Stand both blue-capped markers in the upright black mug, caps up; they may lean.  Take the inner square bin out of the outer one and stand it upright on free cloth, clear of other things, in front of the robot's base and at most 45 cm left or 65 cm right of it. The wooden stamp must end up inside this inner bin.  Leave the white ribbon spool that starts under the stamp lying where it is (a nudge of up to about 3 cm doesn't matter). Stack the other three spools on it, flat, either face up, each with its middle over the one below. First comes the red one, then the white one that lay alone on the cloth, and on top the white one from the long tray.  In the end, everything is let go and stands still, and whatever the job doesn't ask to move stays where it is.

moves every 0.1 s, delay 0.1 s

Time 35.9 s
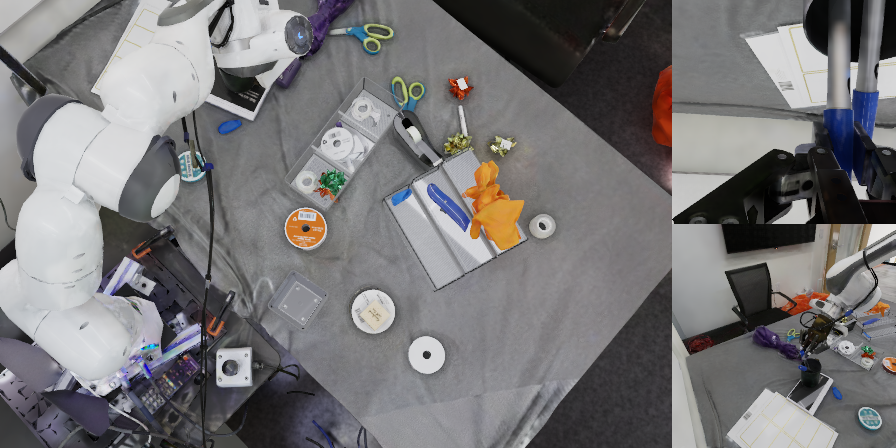C576 R433794434445570545436499423018e420683317

R500498502
R500498502
R500498502
R500498502
R500498501
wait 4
R499500500500500500518
R500500500500500500518
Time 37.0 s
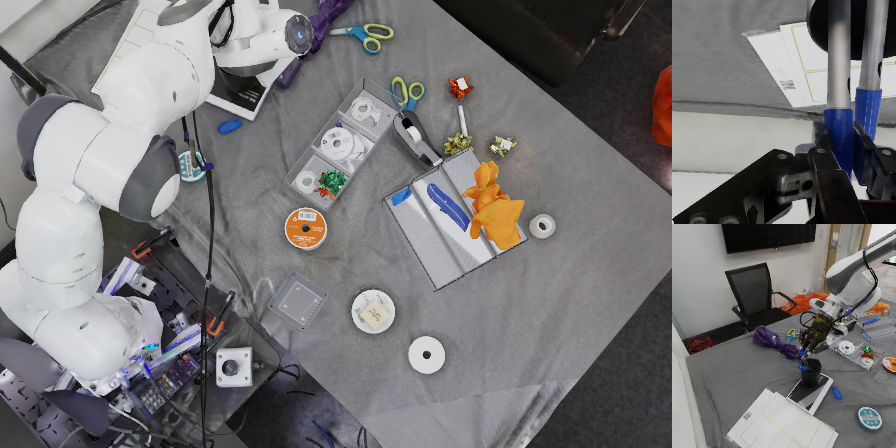C576 R433793434445570545436500423018e420683317

R500500499500500500518
R500500499500500500510
R506489492
R512479485
R517468481498501500538
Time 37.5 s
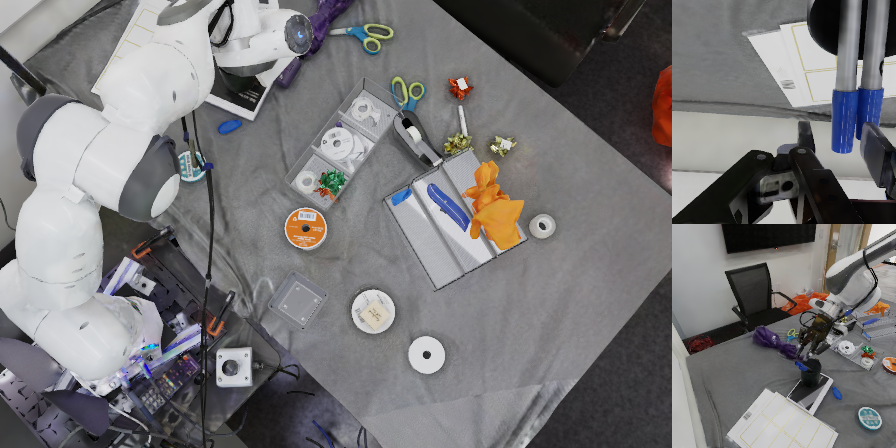C576 R434793434445570545436500423036e420683316

R520461478496502501538
R520464470491505502535
R520471463487507502526
R519483455485508502517
R518493449485509502507
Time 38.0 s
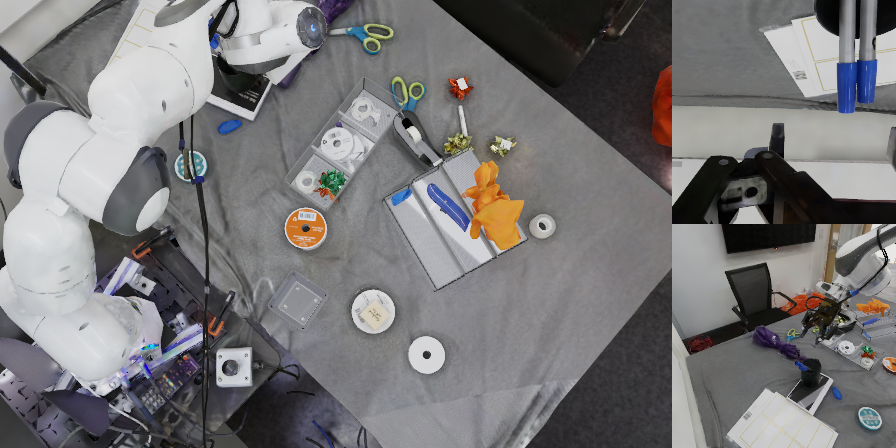C576 R443780430448572546431497427071e419678311

R518501444485509502500
R517506442485510502500
R517508442485510501500
R516508442485509501500
R515508443486509501500
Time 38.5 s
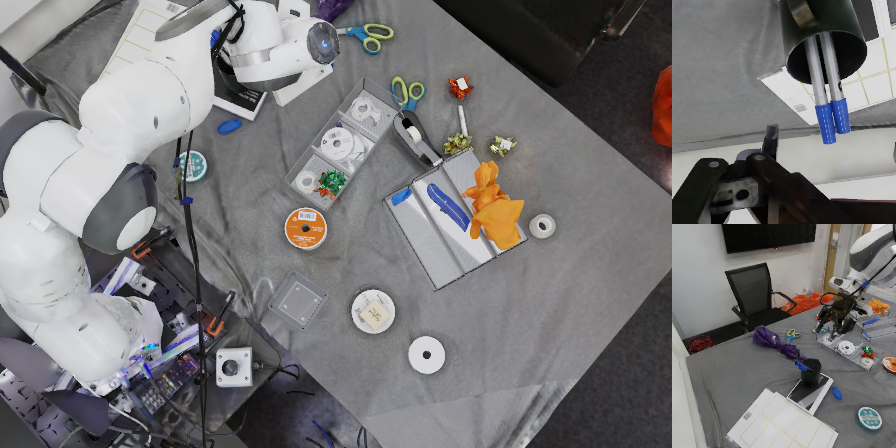C576 R452781415453577542423486438074e417673305

R515508443486510501500
R514508443487510501500
R515508443487510501500
R515508444487510501500
R515509445487511501500
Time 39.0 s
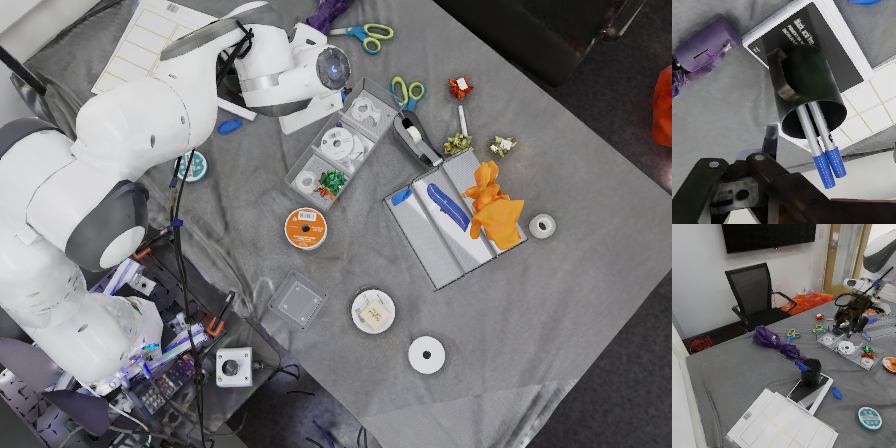C576 R461785399457582538416479451074e416670300

R515509446488511500500
R515509446488511500500
R516509446488511500500
R517509447488512499500
R517509447488512499500
